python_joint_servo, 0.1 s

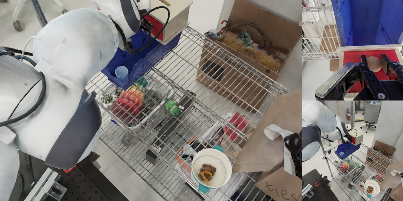R joints 1 51 28 -83 -62 149 61, 772 303 190, 52 2 -85, -4 100 0, 32. Camera 285 -218 925, 34 35 -87, 71 -70 0
arm.servo_j([0.015, 0.883, 0.483, -1.448, -1.082, 2.596, 1.062])
arm.gripper.move(0.032)

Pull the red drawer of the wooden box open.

arm.servo_j([0.010, 0.843, 0.476, -1.513, -1.102, 2.617, 1.103])
arm.gripper.move(0.000)
